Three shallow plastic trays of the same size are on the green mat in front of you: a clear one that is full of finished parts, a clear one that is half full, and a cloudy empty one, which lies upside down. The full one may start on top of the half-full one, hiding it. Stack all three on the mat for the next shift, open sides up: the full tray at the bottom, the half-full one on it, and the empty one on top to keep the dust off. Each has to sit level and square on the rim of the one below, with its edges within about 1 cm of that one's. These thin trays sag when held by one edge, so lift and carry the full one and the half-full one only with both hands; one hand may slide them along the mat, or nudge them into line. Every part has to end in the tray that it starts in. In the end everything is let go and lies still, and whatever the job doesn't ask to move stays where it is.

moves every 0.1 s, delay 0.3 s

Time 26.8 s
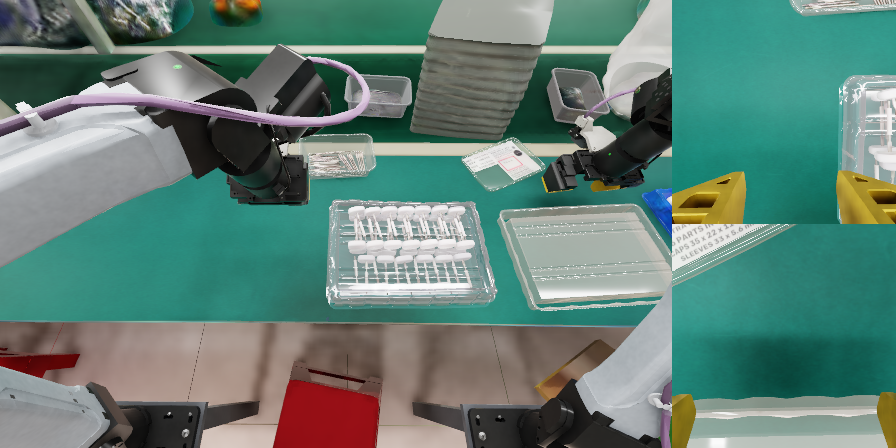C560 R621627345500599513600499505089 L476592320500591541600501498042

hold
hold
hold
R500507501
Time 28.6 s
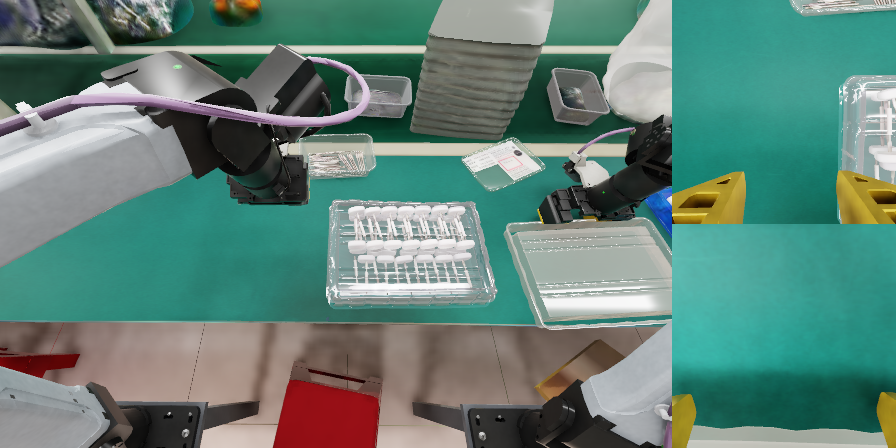C560 R622639333497599513600502507089 L476592320500591541600501498042

R501494478
R501494482
R501495482
R501495482
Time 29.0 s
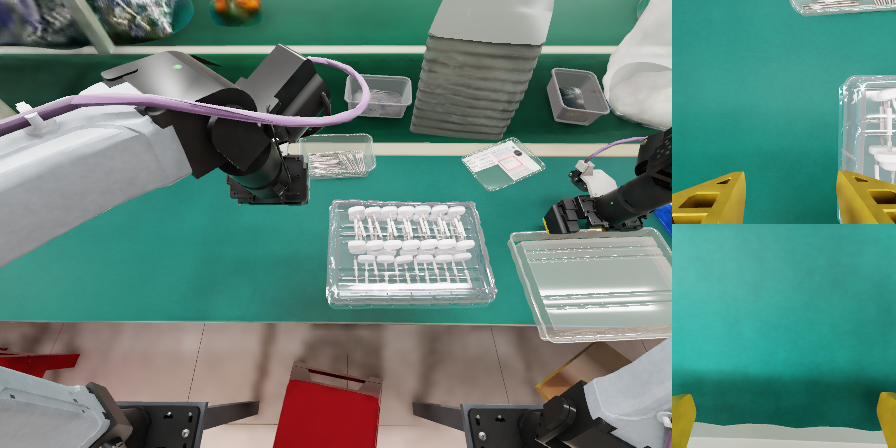C560 R622638327496599513600503507089 L476592320500591541600501498042

R501494480499501497500
R501494479499501497500
R501494483499501497500
R501495486499501497500
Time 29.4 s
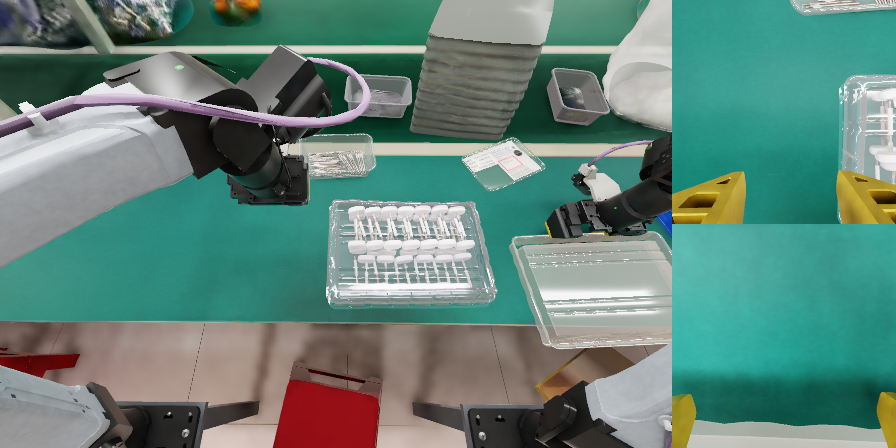C560 R622638325496599514600503507089 L476592320500591541600501498042

R501495489499501497500
R501495489499501497500
R501495490499501497500
R501495489499501497500
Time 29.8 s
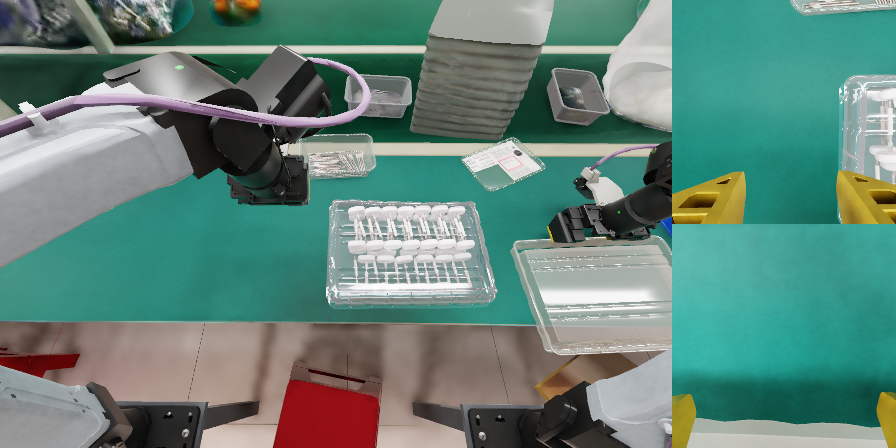C560 R622638323496599513600503507089 L476592320500591541600501498042

R501495491
R502496496
R502496500
R502497501
R501497501
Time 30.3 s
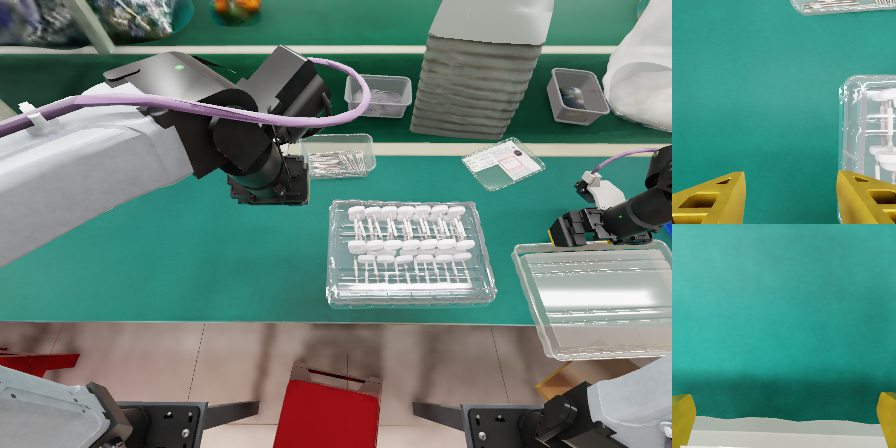C560 R622638320497599512600502506089 L476592320500591541600501498042

R500498501
R500498501
R499499502
hold
